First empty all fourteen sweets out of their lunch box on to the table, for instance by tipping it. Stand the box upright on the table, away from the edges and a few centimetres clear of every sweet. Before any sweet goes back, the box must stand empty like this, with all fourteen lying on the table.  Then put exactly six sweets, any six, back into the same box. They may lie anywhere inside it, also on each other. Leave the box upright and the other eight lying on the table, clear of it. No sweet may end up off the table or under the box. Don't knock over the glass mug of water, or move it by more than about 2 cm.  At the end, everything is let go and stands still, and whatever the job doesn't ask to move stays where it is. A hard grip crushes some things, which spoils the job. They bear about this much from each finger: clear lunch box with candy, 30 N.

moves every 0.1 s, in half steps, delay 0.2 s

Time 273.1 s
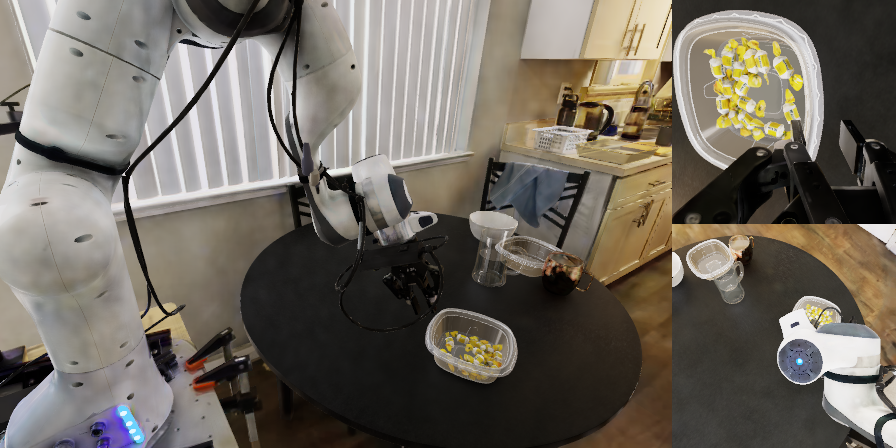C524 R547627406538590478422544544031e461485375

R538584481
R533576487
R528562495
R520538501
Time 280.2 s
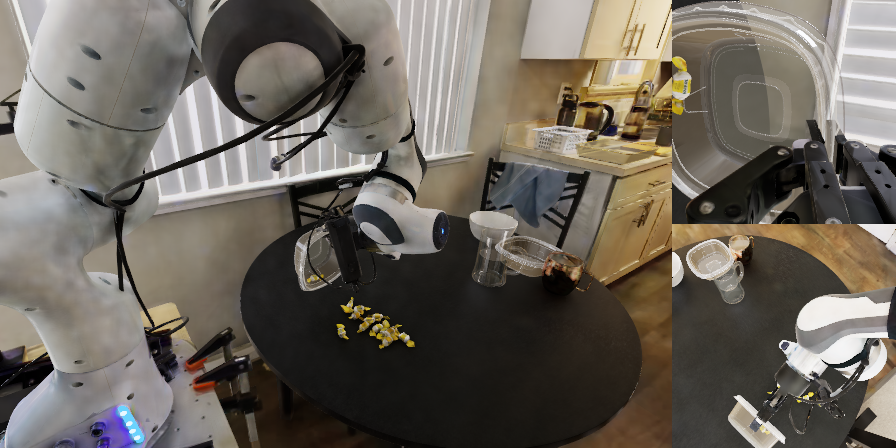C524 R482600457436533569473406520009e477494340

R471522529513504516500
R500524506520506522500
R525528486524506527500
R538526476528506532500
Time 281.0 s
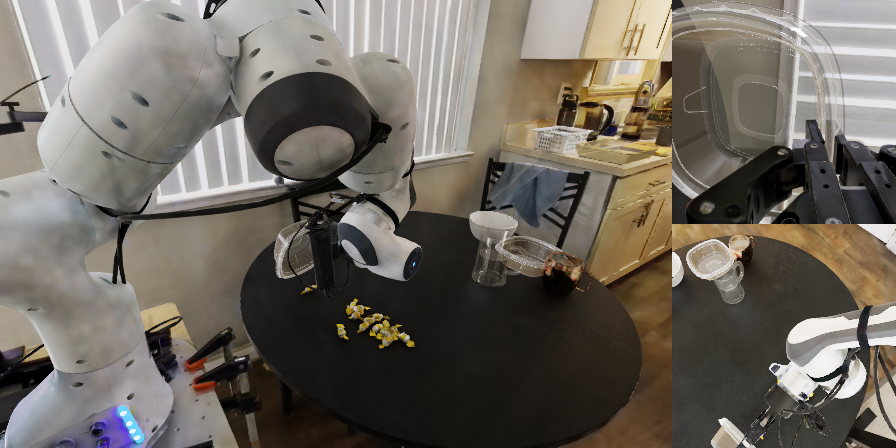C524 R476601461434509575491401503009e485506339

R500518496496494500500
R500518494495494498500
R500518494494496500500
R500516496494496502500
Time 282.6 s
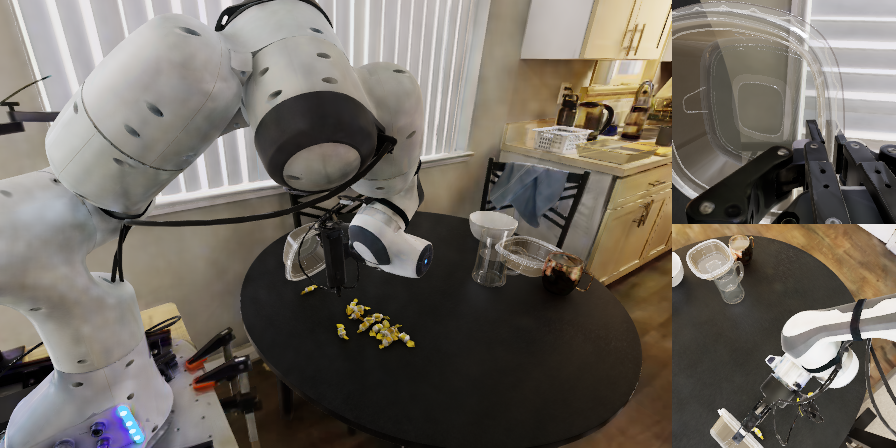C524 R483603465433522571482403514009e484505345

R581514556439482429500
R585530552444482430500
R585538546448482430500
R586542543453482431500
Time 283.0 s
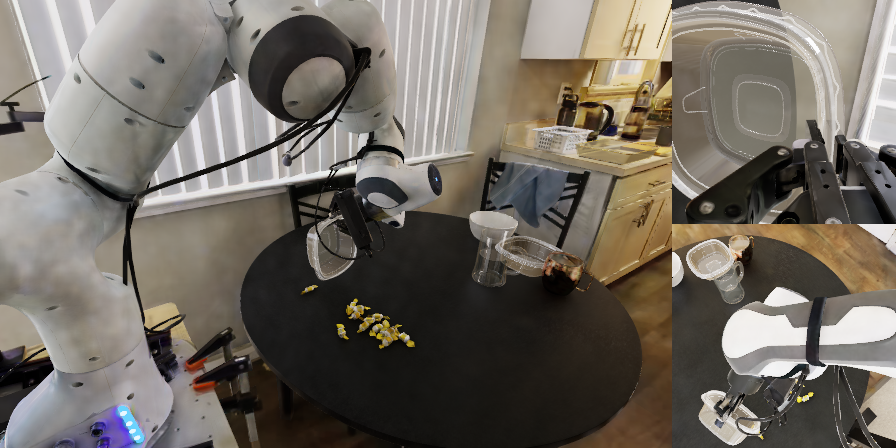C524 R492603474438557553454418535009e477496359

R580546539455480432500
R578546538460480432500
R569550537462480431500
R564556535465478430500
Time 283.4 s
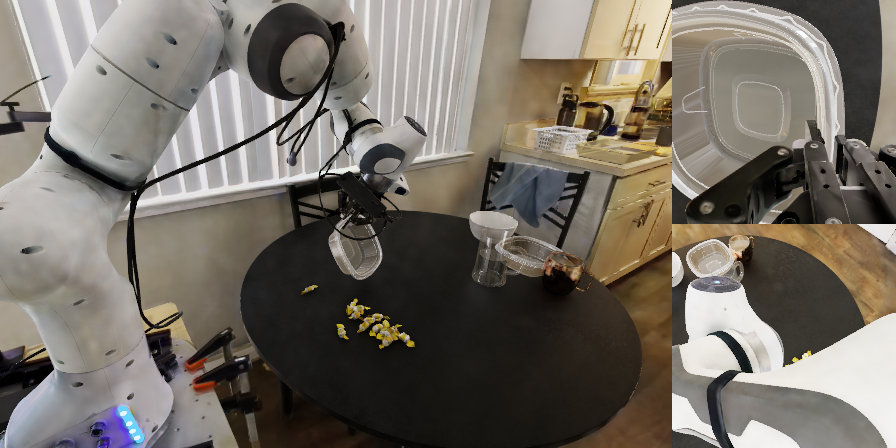C524 R503609480459587527425450544009e470494376

R554566532467480429500
R546578529470480430500
R536592524475484437500
R527600519479486442500
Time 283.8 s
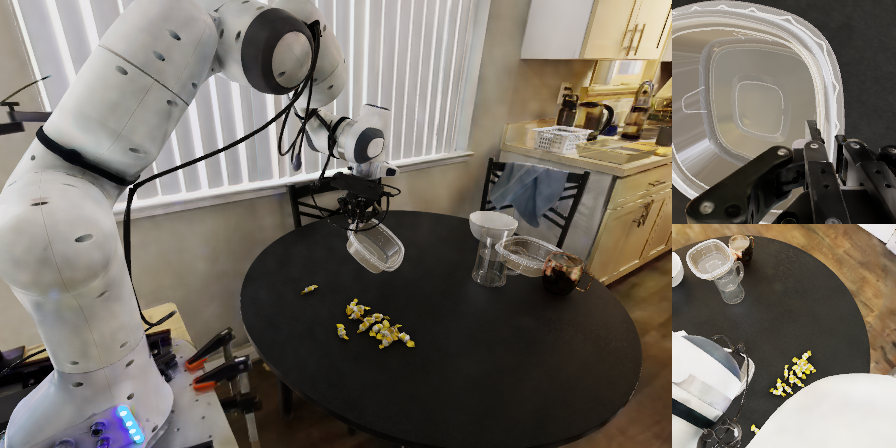C524 R512615484492600504409491541009e462496390

R520598513484490450500
R516594509487492458500
R511582506491494467500
R509572505491494473500
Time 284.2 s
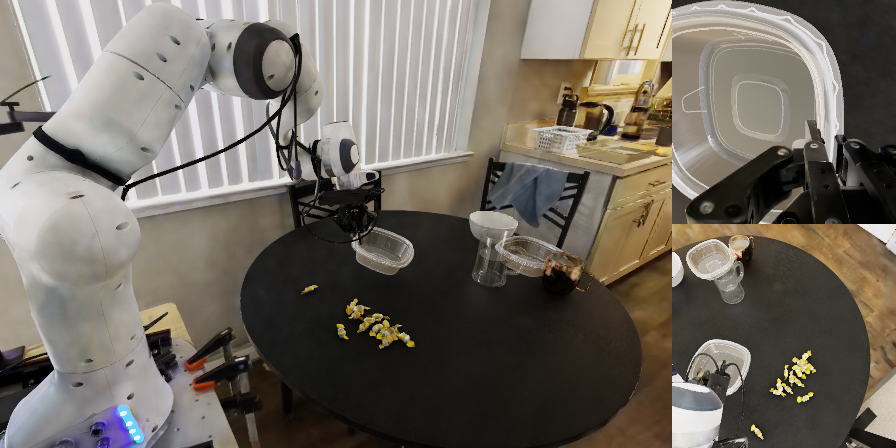C524 R516629486526596490410528533009e454502402

R506562504494496479500
R504556505494496481500
R500544504497496488500
R497536503500496496500
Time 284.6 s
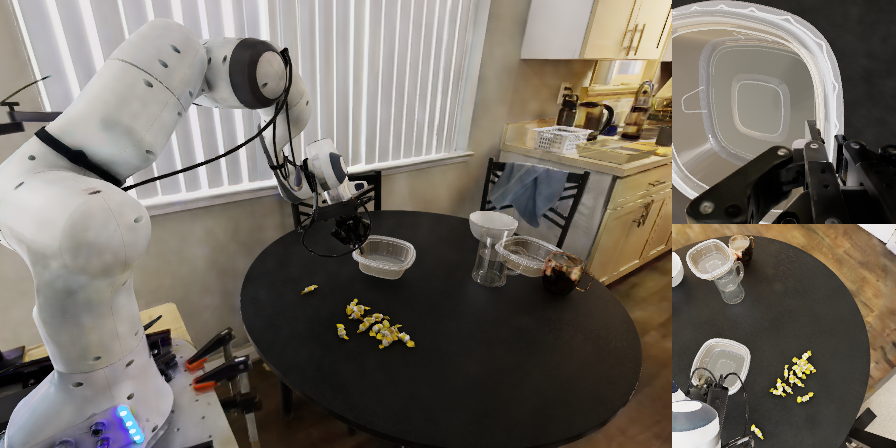C524 R517635486538591485414541530009e450507408

R496528501
R498524501
R497524499
R495526498
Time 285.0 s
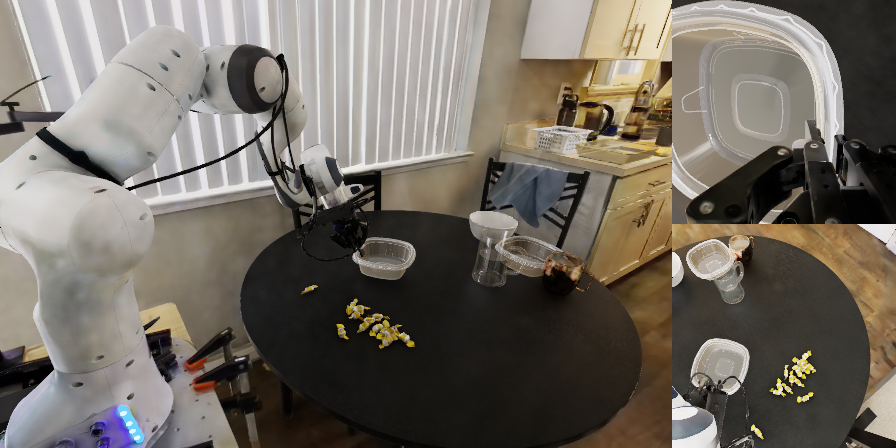C524 R517637487542589484416545529009e448509411

R492524497
R494518496
R496510495
R499502496
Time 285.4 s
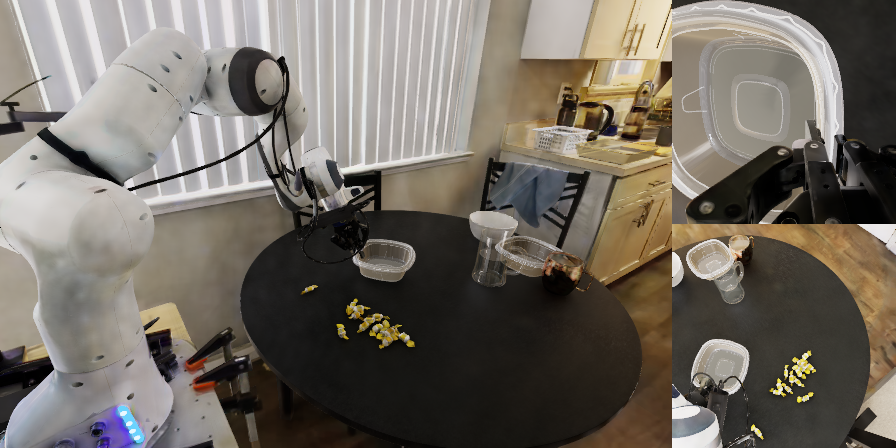C524 R517640487542590485415544529009e448510411

R499496496
R499496496
R497496497
R495496498
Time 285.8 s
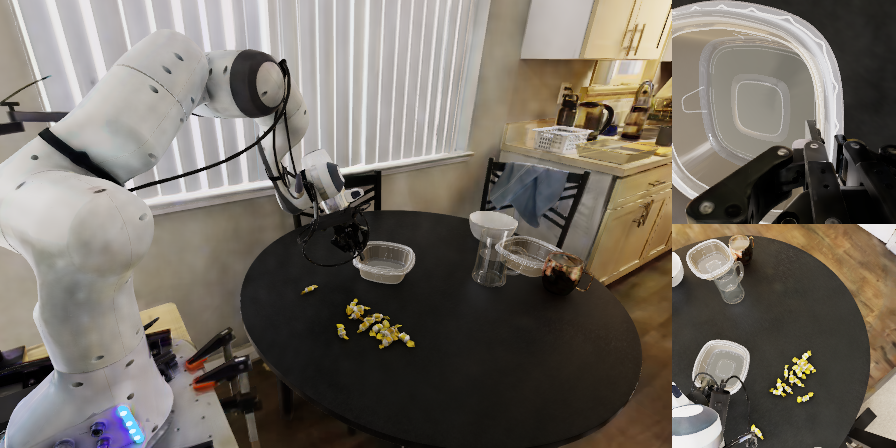C524 R517640487542590486415544529009e448511411

R495496498
R495496498
R495496498
R497496497
R497496497
R499496496
R499496496500500500523
R501496497500500500523
R488474503501504504521
R477452507505508507511
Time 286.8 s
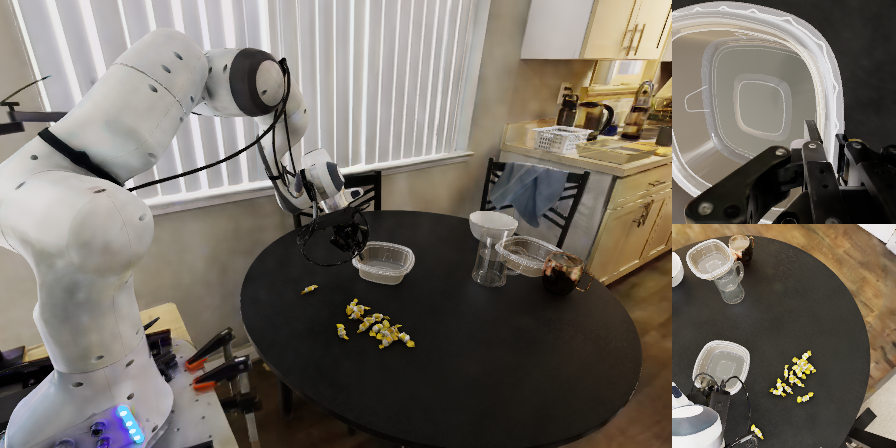C524 R517640487541590486415544529021e448510410

R460414503508518514500
R447386491510526520500
R455390432512532525500
R470408376514534529500
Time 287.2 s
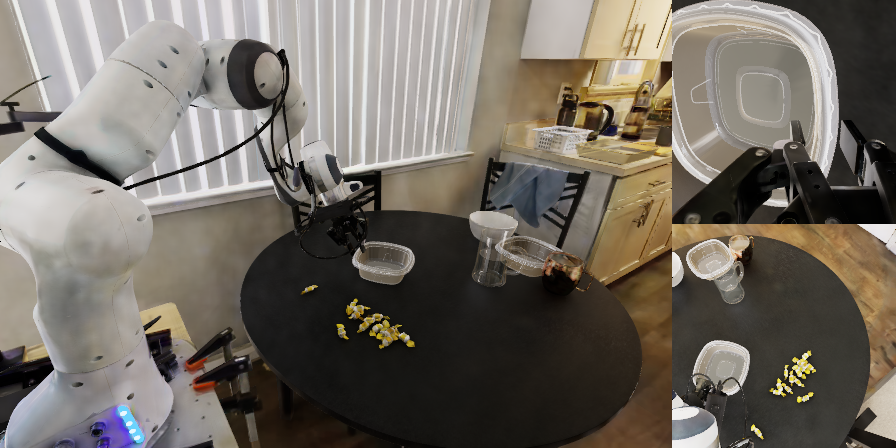C524 R514633489539591488415540533032e448505408

R486436325513534532500
R497454303514534531500
R500462300518532529500
R495462304520532529500
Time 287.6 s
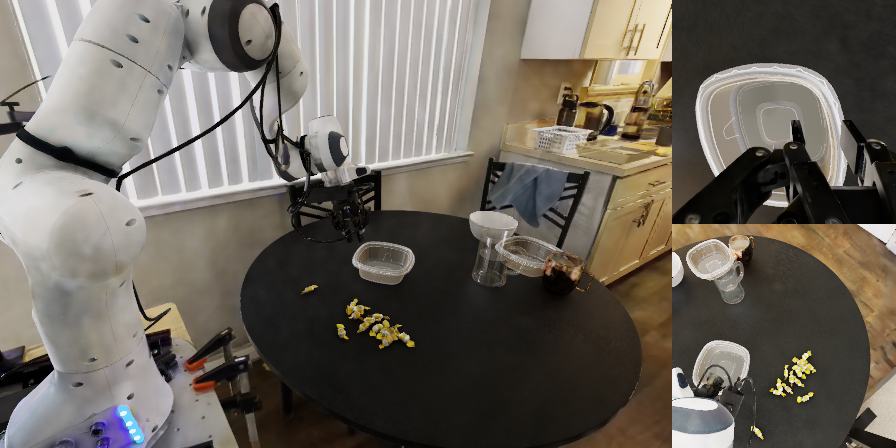C524 R513619474526596488417528549032e448490395

R492458314520530529500
R494456324519530527500
R494458356518526523500
R497462385517522517500
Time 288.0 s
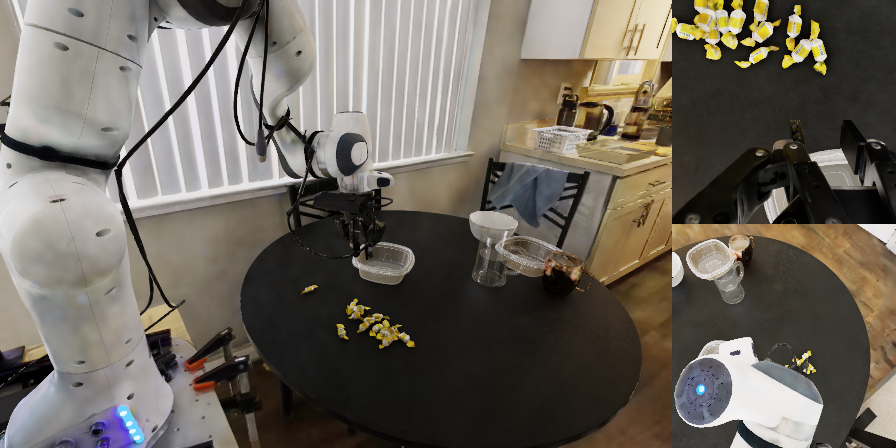C524 R515615443510599492424512563032e448478378

R495472439513514510500
R494482481511508506500
R496490510508504503500
R498494522508502503500
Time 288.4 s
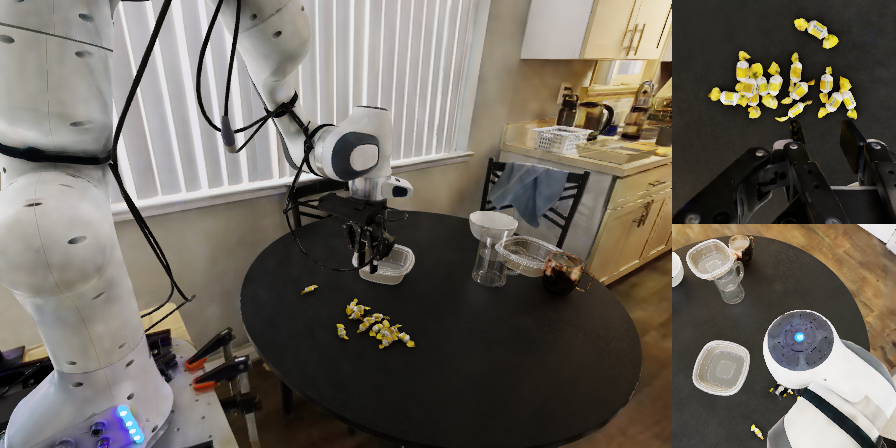C524 R515611423501600497430503571032e443472367

R504496522507502501500
R508494520507504501500
R509496516504502500500
R509496512
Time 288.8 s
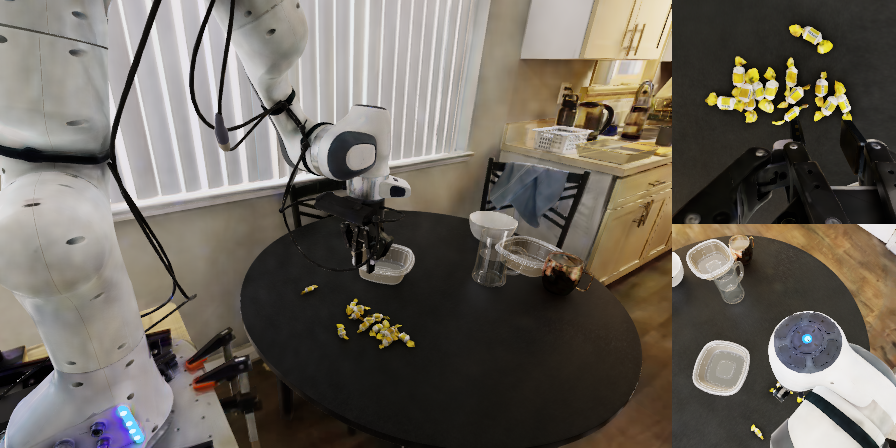C524 R513610424500600498430502572032e442471366

R508496510
R507498508
R504500505
R501504502
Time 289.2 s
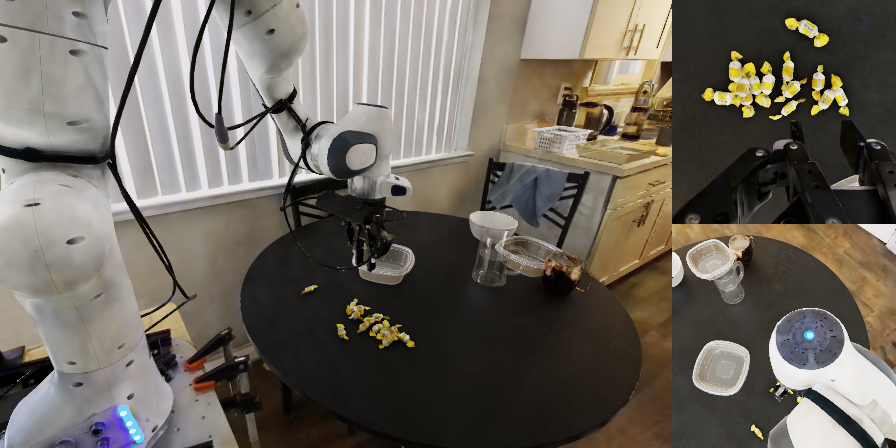C524 R514609425500600500431500572032e442471366

R500504500
R500506500
R500506500
R501504497
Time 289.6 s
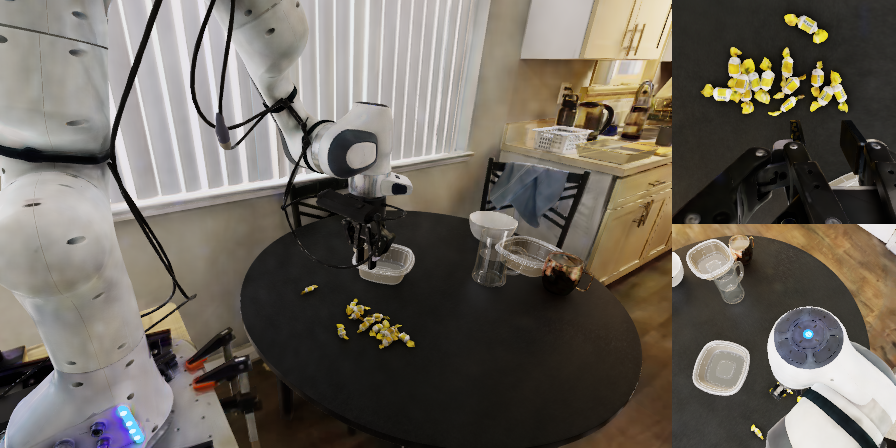C524 R514609426501600500431500572032e442471366

R501504497
hold
hold
hold
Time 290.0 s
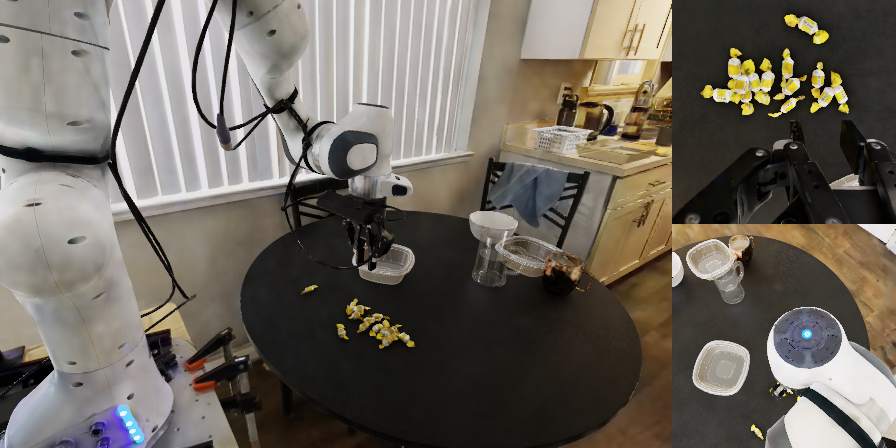C524 R514610426500600500431500572032e442471367

hold
hold
hold
R520520486500514500500
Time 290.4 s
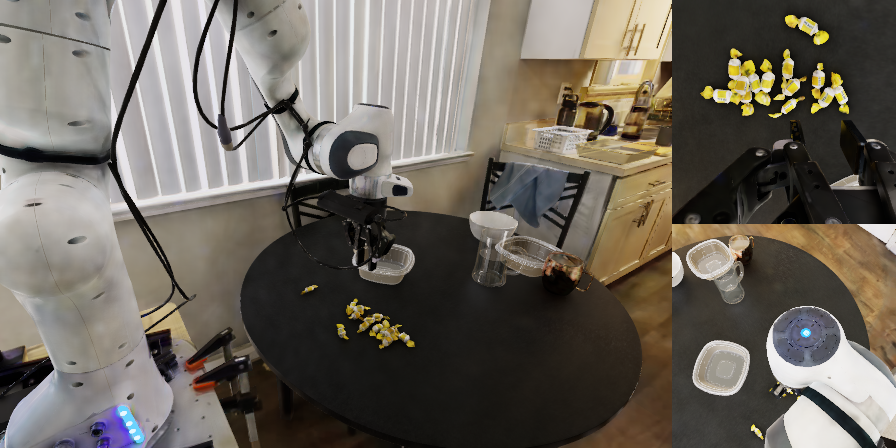C524 R514610425500600500431500572032e443471367

R540540471500526500500
R568570454502544499500
R590592445502556499500
R591612446504560499500
R586620451504560499500
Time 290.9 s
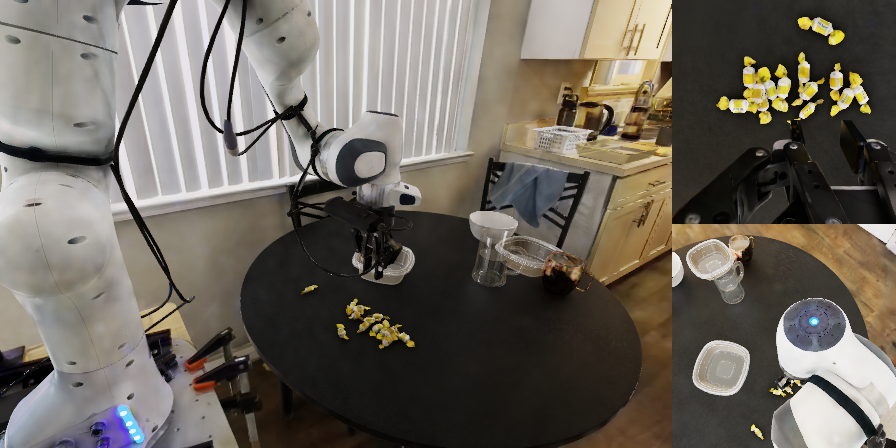C524 R521616419499600499443501582032e448475368

R558612468503544497500
R535598484503528497500
R514576499503516497500
R504560505503510497500
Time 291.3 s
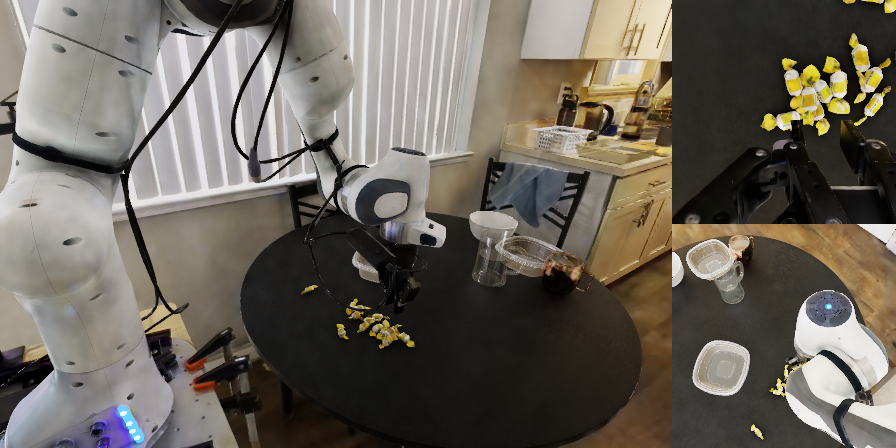C524 R530630411499600499461501592032e459482371

R502546506503508497500
R500540504503506497500
R498532505503506497500
R497528503503506497500
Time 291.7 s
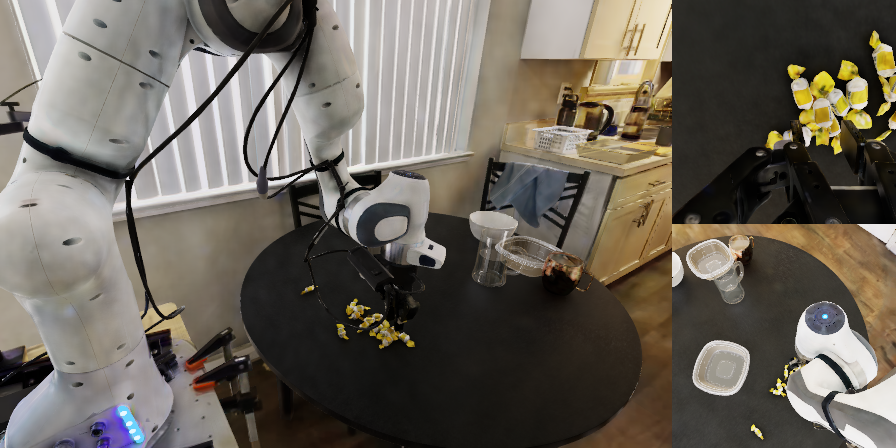C524 R530640410499600498464501593032e464487374

R497520503503506497500
R497514503503506497500
R498508505503506497500
R500504504503506497500
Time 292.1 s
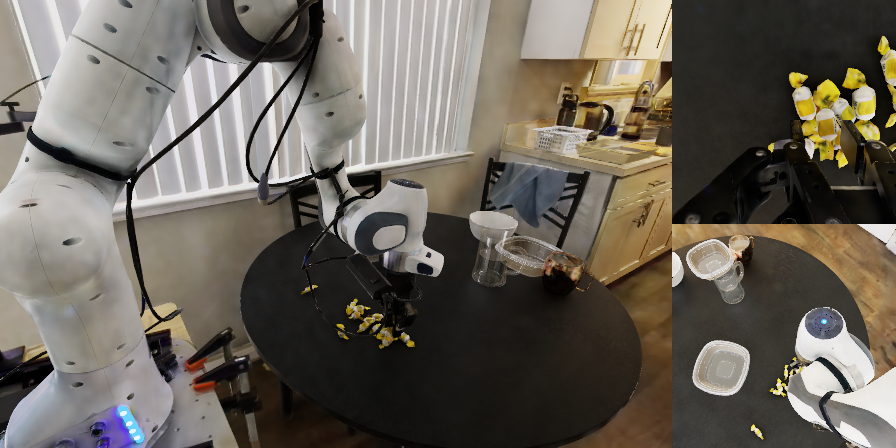C524 R529643409499600498464501593032e466489375

R500502506503506497500
R500502506503506497500
R500502506503504497500
R498504505
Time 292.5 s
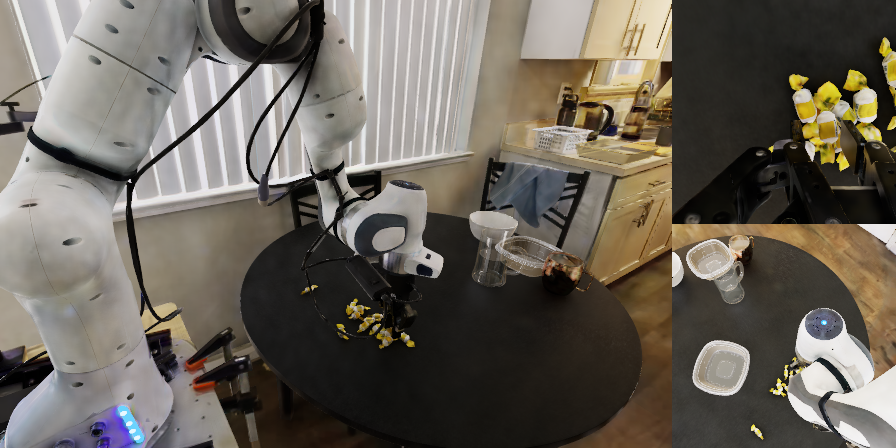C524 R529644409499600498464501593032e466490375

R497504503
R494502502
R494500500
R495498498
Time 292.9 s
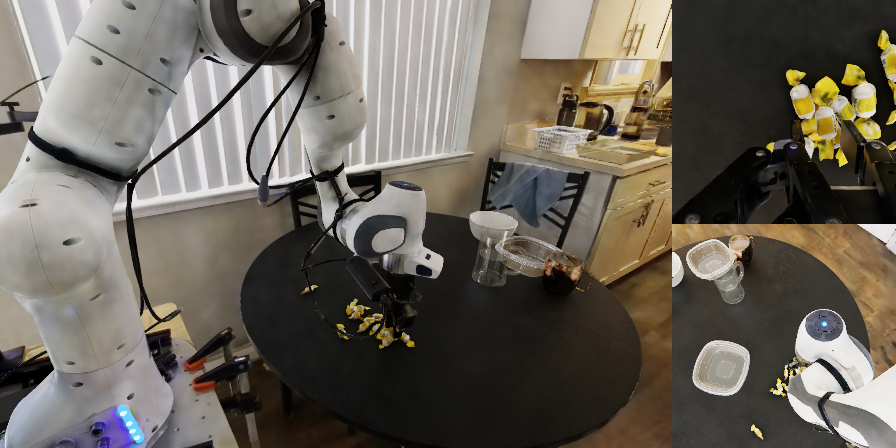C524 R530644410500600499466501594032e466490376

R497498497
R499496496
R499496496
R499496498
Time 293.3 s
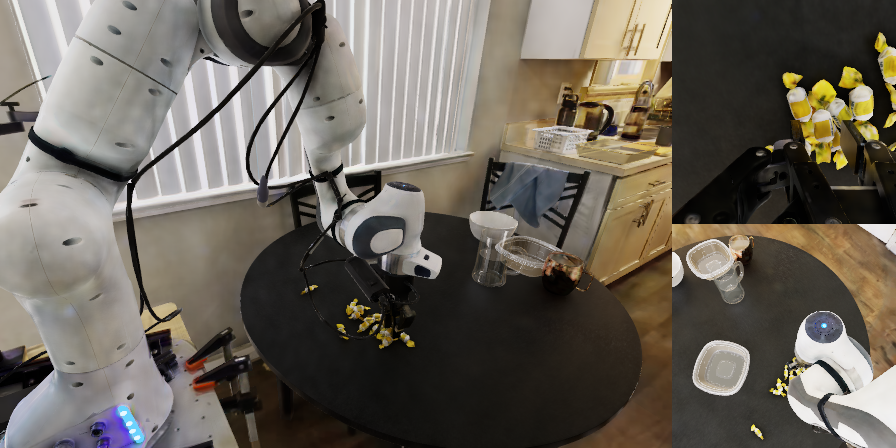C524 R529645411500600499466501594032e466490376

R499496498
R499496498
R499496498
R499496498500500500468
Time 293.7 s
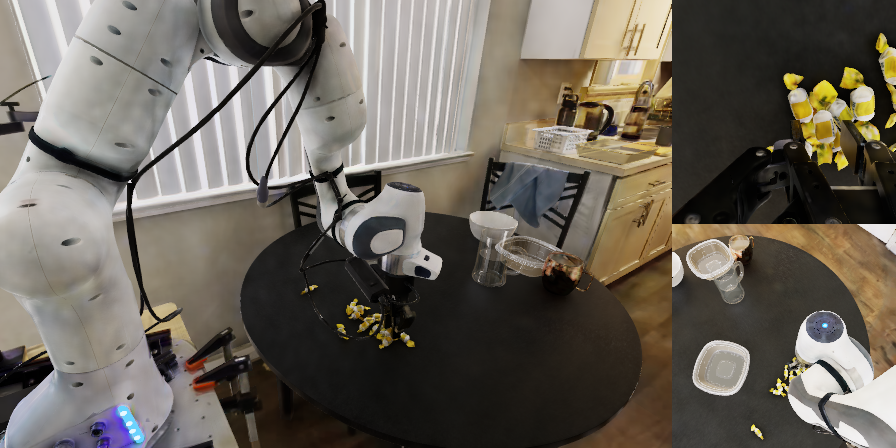C524 R529645410500600500466500594032e466490375

R499496498500500500468
R499494498500500500471
R499496498500500500481
R501466502500500500488
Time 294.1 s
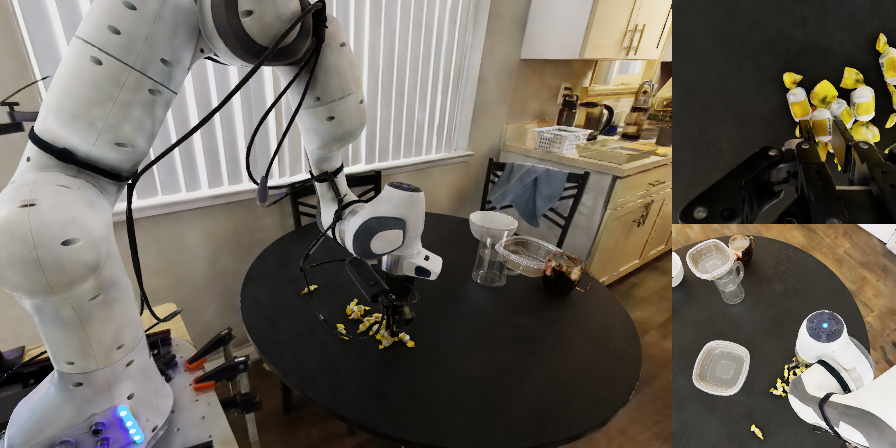C524 R529645410500600500466500594012e466490375

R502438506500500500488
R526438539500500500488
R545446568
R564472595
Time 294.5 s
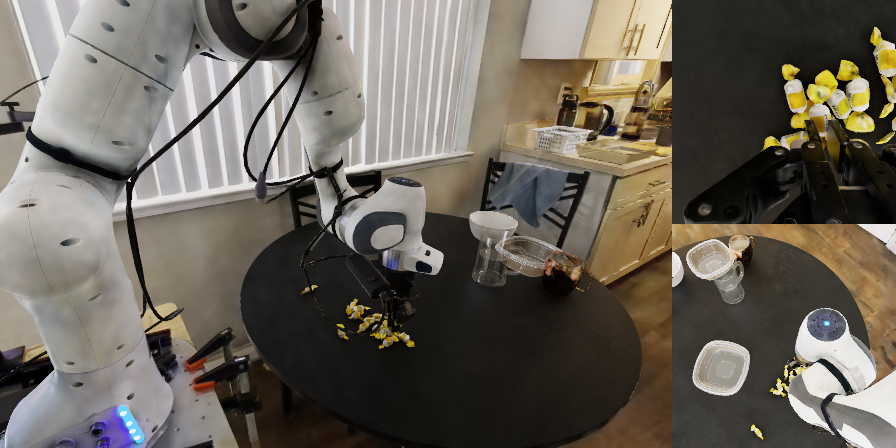C524 R531639412501600501466500594012e465488375

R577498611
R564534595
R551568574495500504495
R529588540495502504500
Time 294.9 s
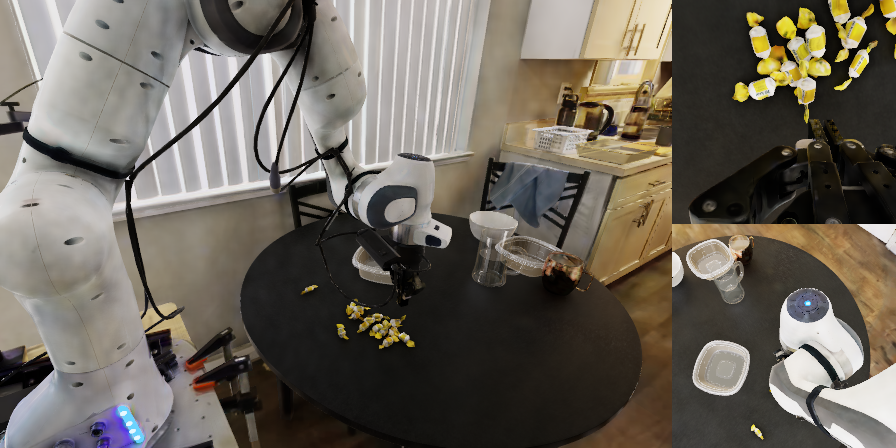C524 R538632423502600502466499594002e464488376

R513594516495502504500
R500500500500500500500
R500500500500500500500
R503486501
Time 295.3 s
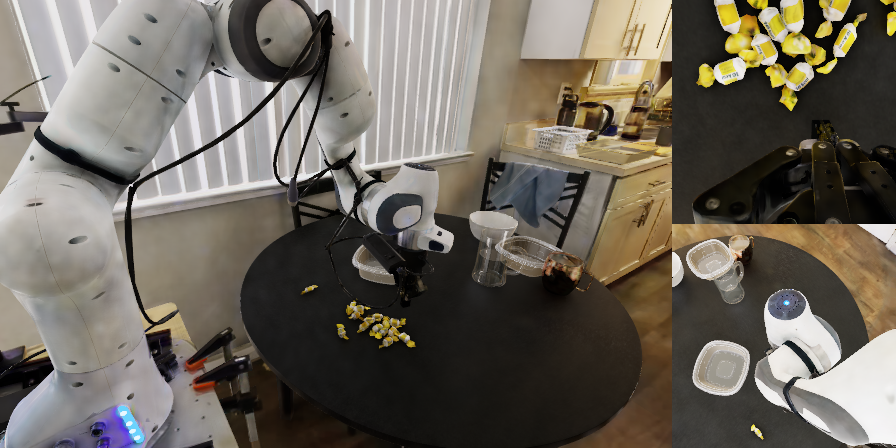C524 R540640428500600501466499594000e468495380

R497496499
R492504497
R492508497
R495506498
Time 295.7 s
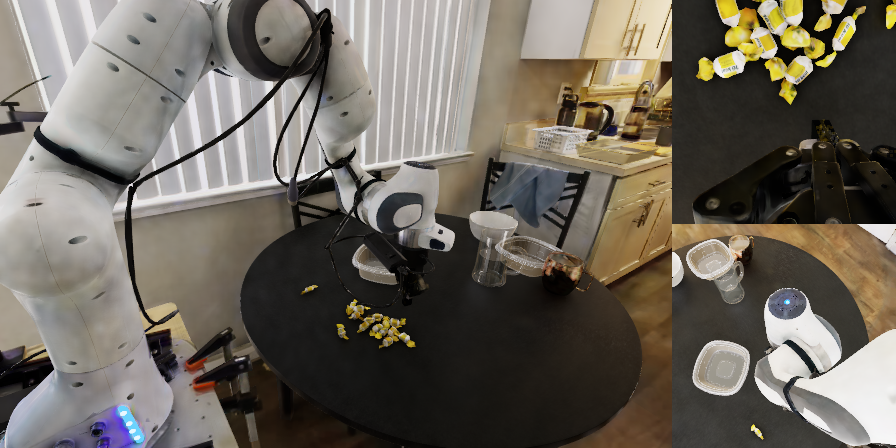C524 R541638429501600502466499594000e468494380

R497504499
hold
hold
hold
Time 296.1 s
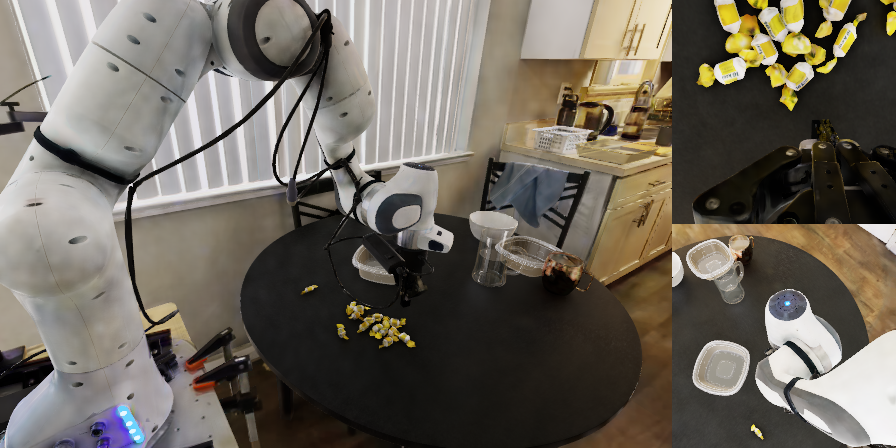C524 R540639428500600502466499594000e468494380

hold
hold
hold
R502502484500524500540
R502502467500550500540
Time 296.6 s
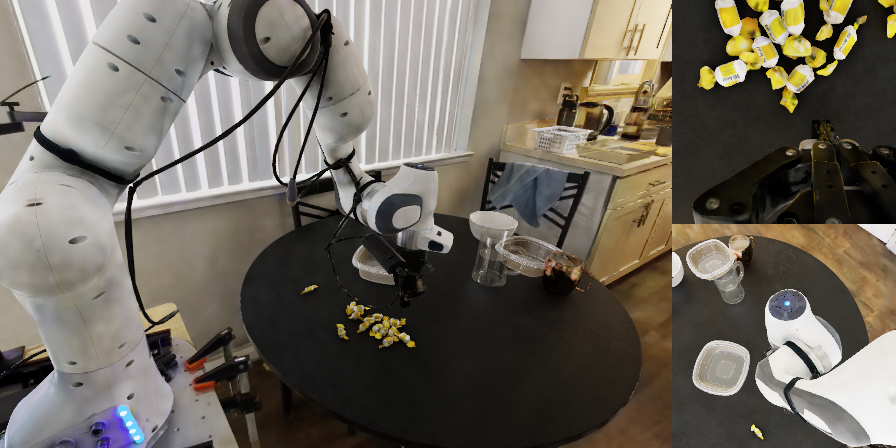C524 R540639428500600501466499594000e468494380

R500504451498570501539
R496502441499580503529
R493500440500584500520
R490496444500584500510
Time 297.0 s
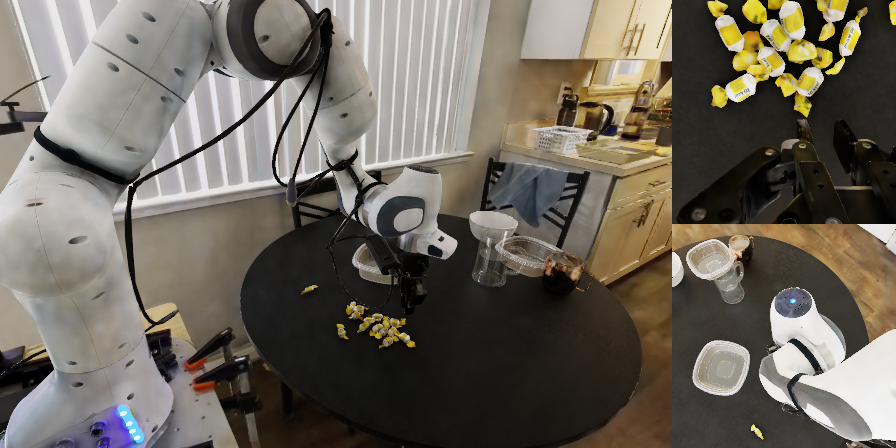C524 R541640422499600500493500600032e468494380

R488492444499586498500
R488490444499586498500
R489490446500584496500
R492490447500582496500
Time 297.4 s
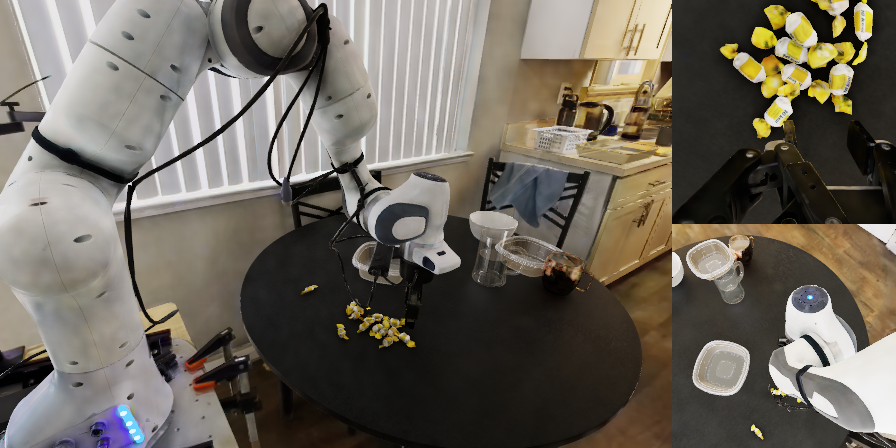C524 R540641413497600500534501594042e467493380

R489504461500558496500
R488518477500536496500
R487526490500518496500
R490534496502510495500
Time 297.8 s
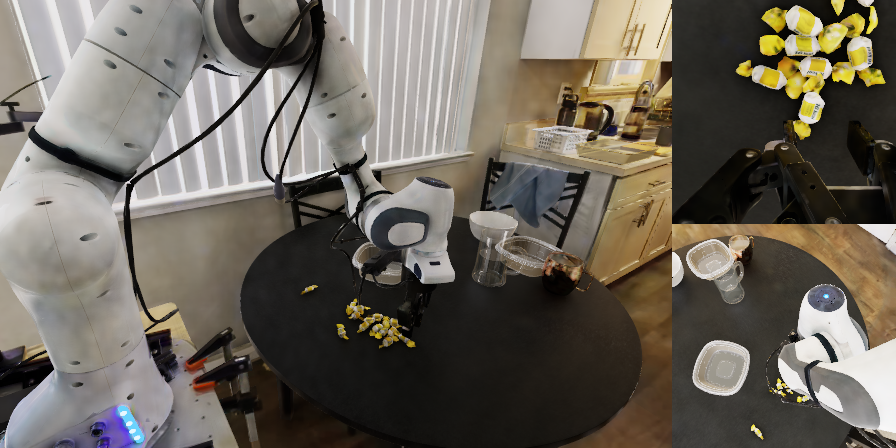C524 R539642407496600500560502580042e466492380

R492534497501508493500
R495534498501506493500
R496526500500504496500
R498520501500504496500
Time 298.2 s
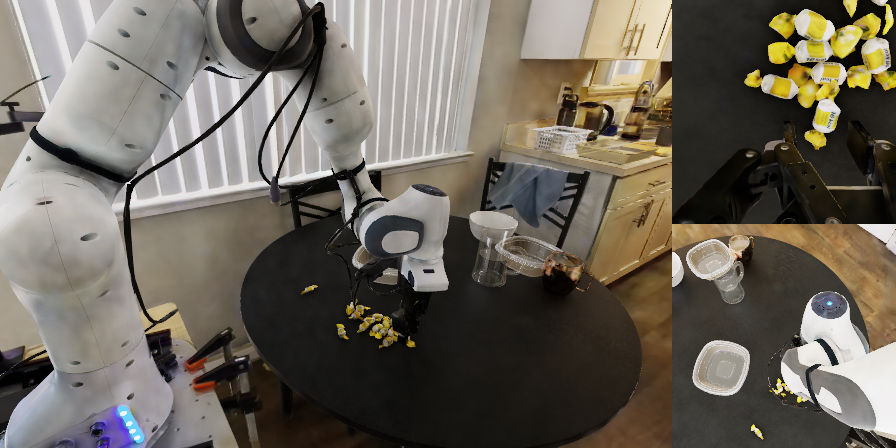C524 R537645406497600500564502577042e466493380

R501512502502504495500
R503508503502504495500
R504506505502504495500
R503506503502504495500
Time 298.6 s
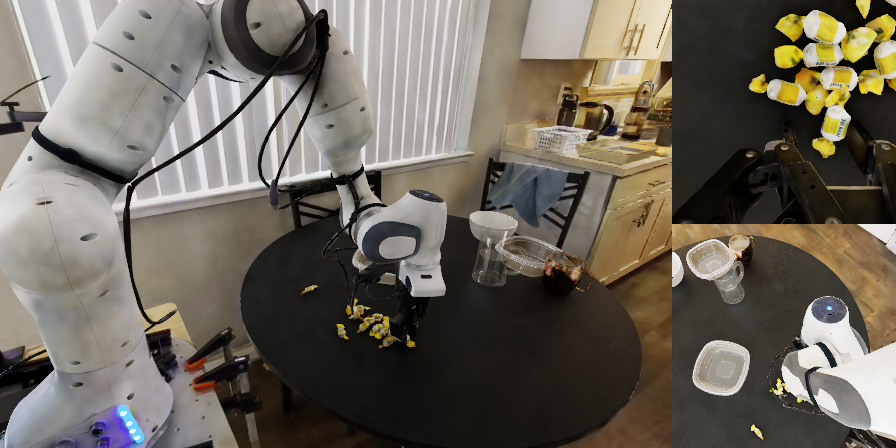C524 R536648405497600499564503577042e467494381

R503506503502504495500
R503506503502504495500
R501506502
R499504503
hold
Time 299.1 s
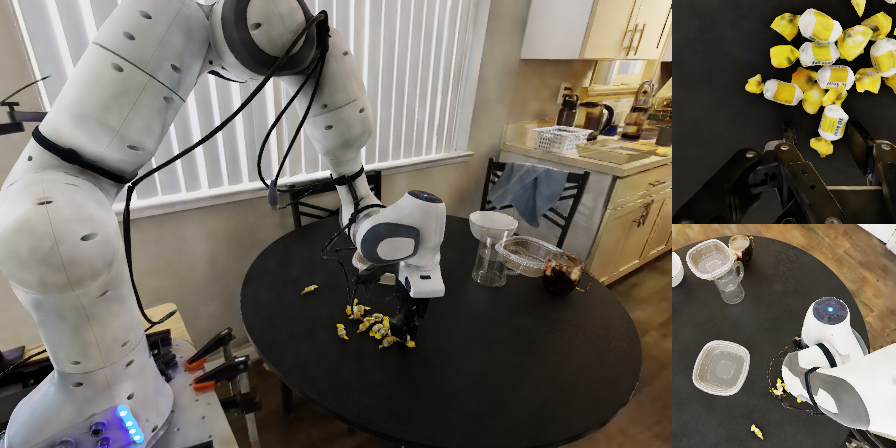C524 R537648405498600500565501576042e467495381

hold
hold
R503498497
R503498497
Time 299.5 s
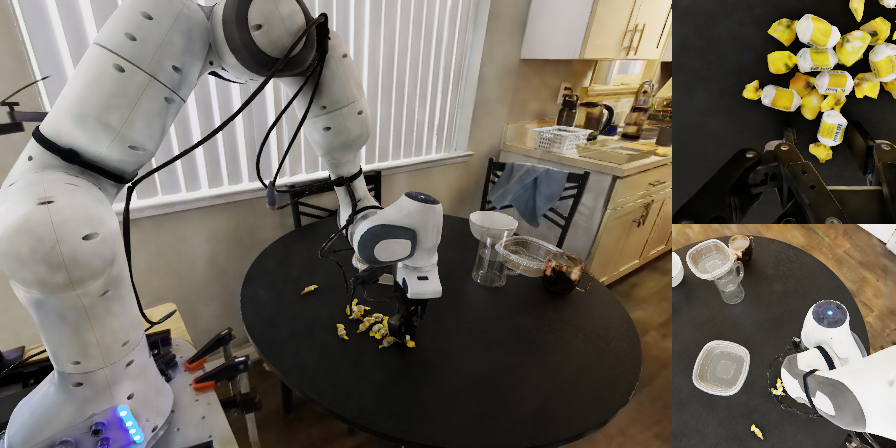C524 R537648406499600501565500576042e467495382

hold
hold
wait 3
R500500500500498500460
R500500500500500500460
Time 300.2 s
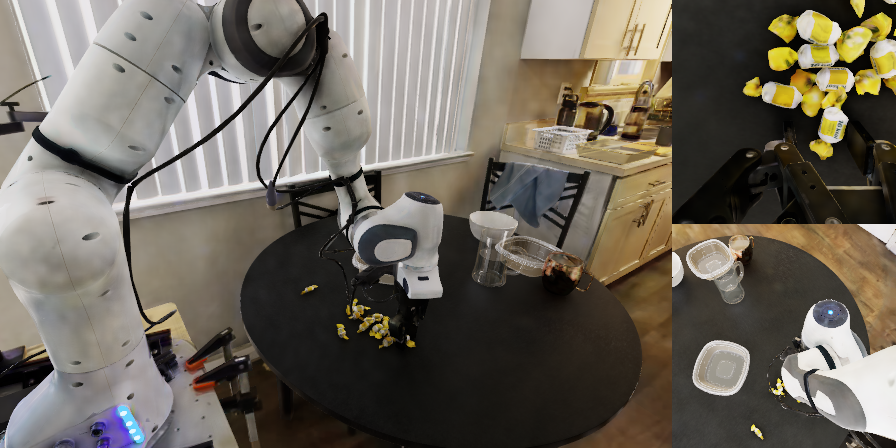C524 R537648406499600500565500576042e467495382

R500500500500500500461
R500498500500500500471
R500464504500490500481
R500430511500480500487
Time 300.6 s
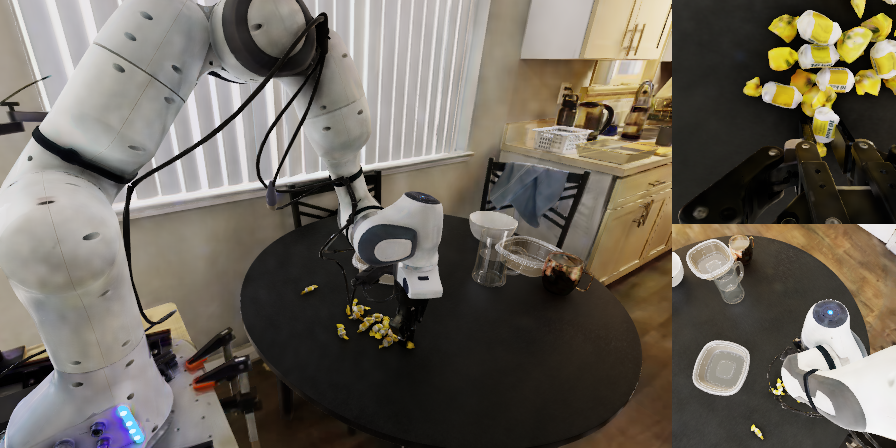C524 R537648406499600500565500576016e467495382

R498408559501466502487
R490398603499456503487
R487402641497452503490
R489412660496450501490
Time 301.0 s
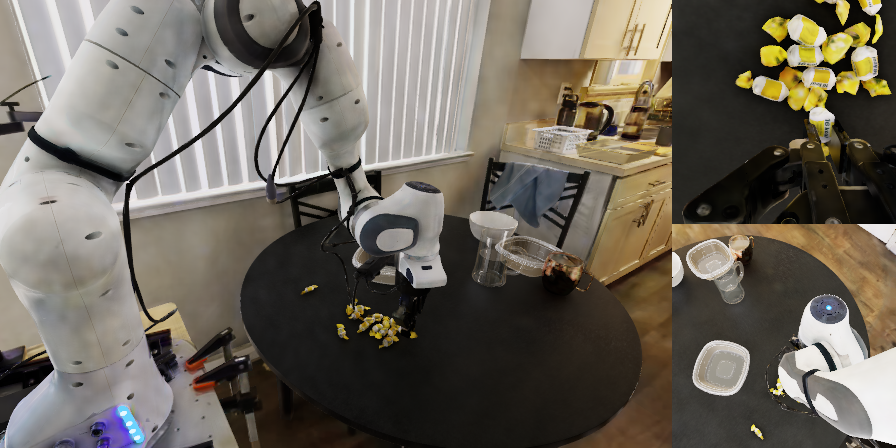C524 R538642410500600501557499582013e464492382

R492436667496450501490
R499454664496450501490
R505478664494450502490
R512498665494450500490
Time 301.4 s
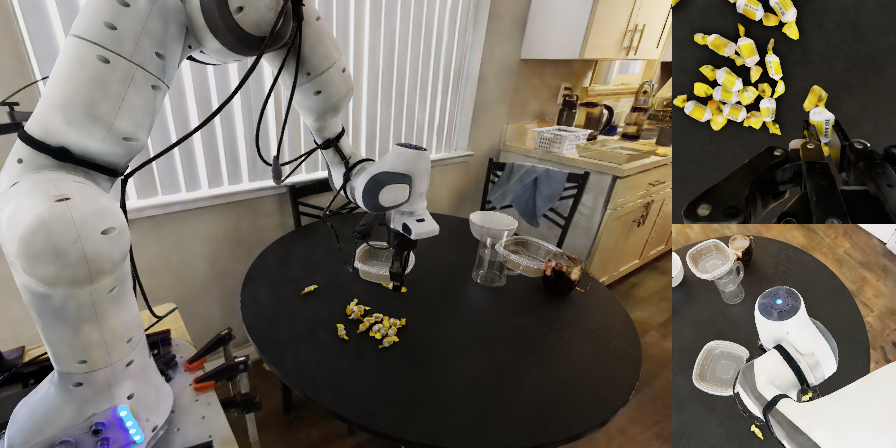C524 R535628436500600502535498594013e458489386

R519520665494448500490
R521534666494448500490
R525570626494462500490
R528602586495476498490
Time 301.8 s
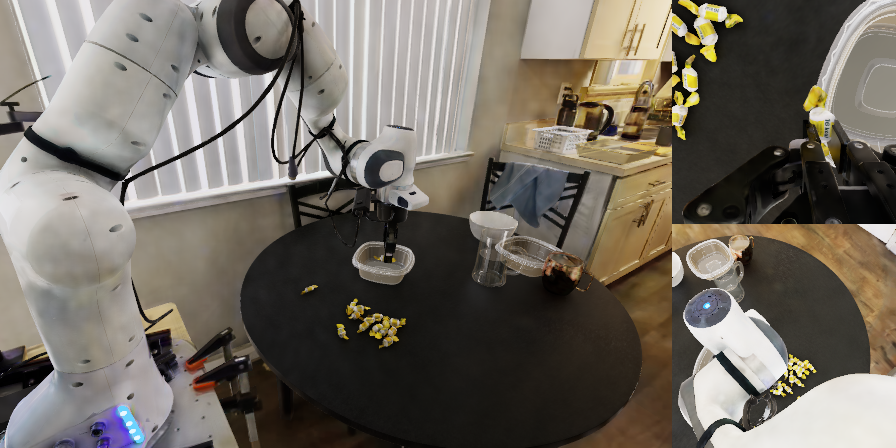C524 R532625461498600502509498600013e458496393

R532618541495488498490
R531618513495494498490
R530580505
R529544503
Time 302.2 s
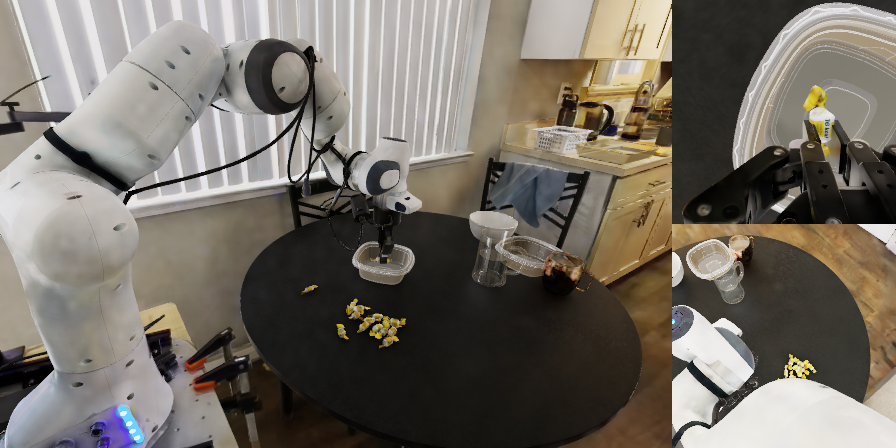C524 R532639475497600500496500600013e462510401

R527514504
R527500502
R523498499
R519502494
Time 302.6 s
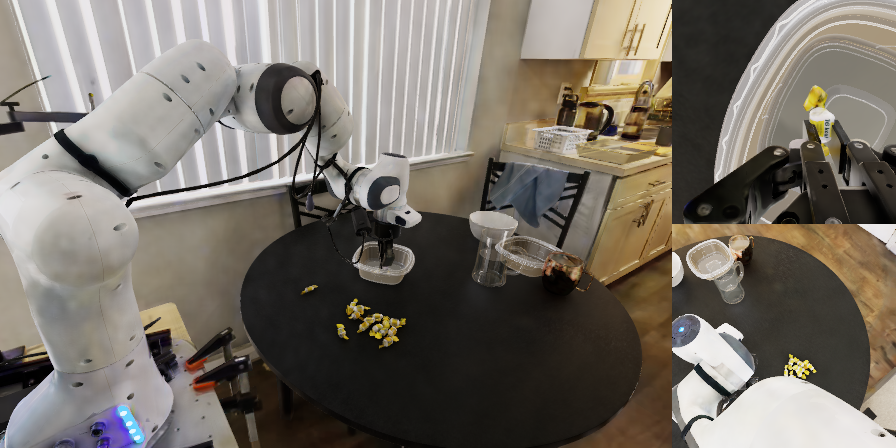C524 R533644476498600500495500600013e464516403

R512506493
R507506495
R500506500
hold
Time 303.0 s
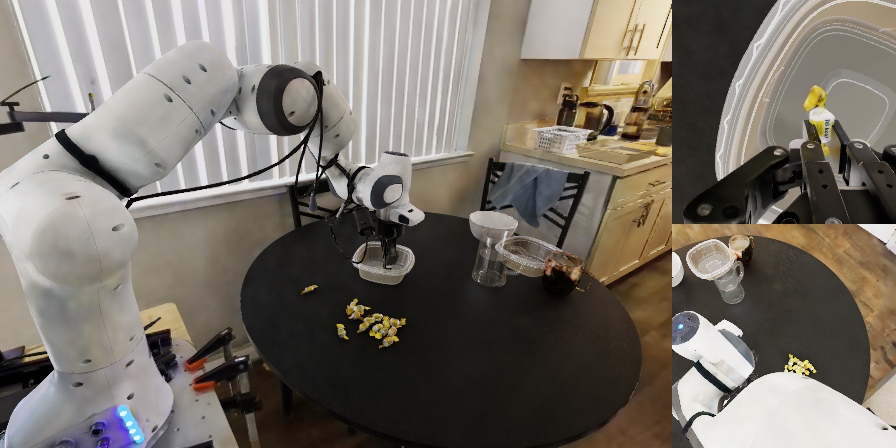C524 R536644475499600500494500600013e465516402

R496498501
R496496501
R497496499
hold
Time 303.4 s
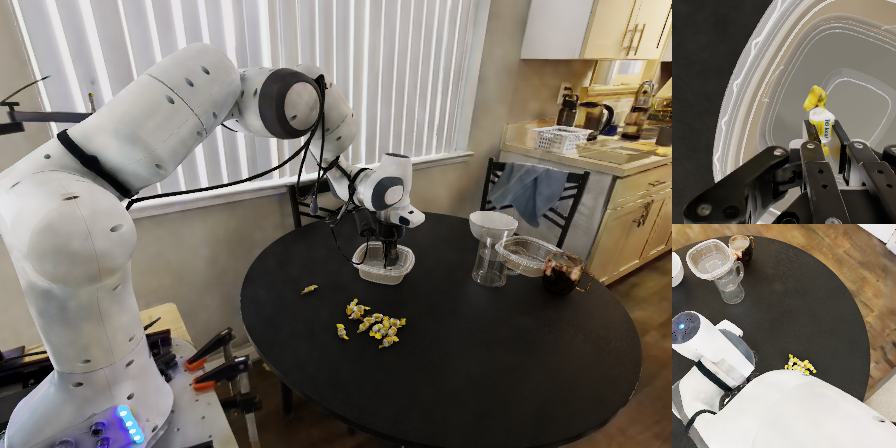C524 R536645475499600500495500600013e465517402

hold
hold
R499498498500500500516
R499498498500500500516
